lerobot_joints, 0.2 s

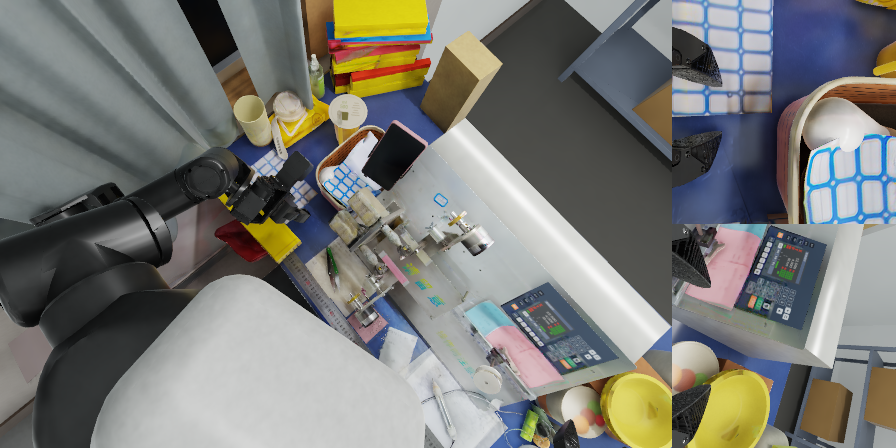R joints 3 -8 -47 -129 31 46 93, 378 -448 221, 76 30 -58, 39 -92 2, 92. L joints 28 32 11 -133 87 69 59, 262 279 22, 36 1 -93, 5 -100 0, 46. Camera 174 23 857, 15 18 -97, 76 -65 0
{"right_j1.pos": 3.4, "right_j2.pos": -7.7, "right_j3.pos": -47.1, "right_j4.pos": -129.4, "right_j5.pos": 31.3, "right_j6.pos": 46.3, "right_j7.pos": 92.8, "right_grip.pos": 100, "left_j1.pos": 28.1, "left_j2.pos": 31.9, "left_j3.pos": 11.0, "left_j4.pos": -132.7, "left_j5.pos": 87.3, "left_j6.pos": 68.7, "left_j7.pos": 58.7, "left_grip.pos": 49}

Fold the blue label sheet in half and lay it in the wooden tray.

{"right_j1.pos": 3.4, "right_j2.pos": -7.7, "right_j3.pos": -47.1, "right_j4.pos": -129.4, "right_j5.pos": 31.3, "right_j6.pos": 46.3, "right_j7.pos": 92.8, "right_grip.pos": 100, "left_j1.pos": 28.0, "left_j2.pos": 31.9, "left_j3.pos": 10.6, "left_j4.pos": -132.2, "left_j5.pos": 87.1, "left_j6.pos": 68.7, "left_j7.pos": 58.6, "left_grip.pos": 41}
